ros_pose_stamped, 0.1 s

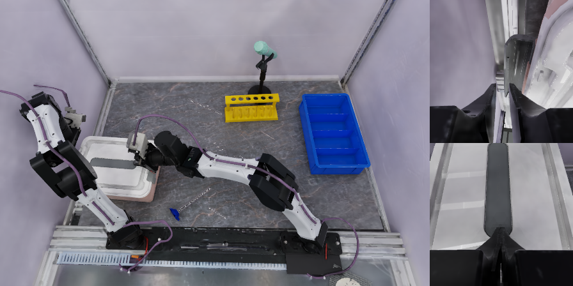R 222 297 174, 9 96 -26, 100 -8 3, 0. L 250 551 153, -5 16 -99, -8 -98 -16, 14. Camera -154 -13 967, 50 4 -87, 3 -100 -4
right_pose: {position: {x: 0.2218, y: 0.2965, z: 0.1737}, orientation: {x: -0.577, y: -0.546, z: -0.455, w: 0.402}}
right_gripper: {position: 0.0000}
left_pose: {position: {x: 0.2504, y: 0.5512, z: 0.1533}, orientation: {x: -0.996, y: 0.038, z: 0.029, w: 0.080}}
left_gripper: {position: 0.0138}

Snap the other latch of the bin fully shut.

right_pose: {position: {x: 0.2189, y: 0.2902, z: 0.1485}, orientation: {x: -0.600, y: -0.556, z: -0.423, w: 0.389}}
left_pose: {position: {x: 0.2518, y: 0.5501, z: 0.1433}, orientation: {x: -0.995, y: 0.038, z: 0.022, w: 0.086}}
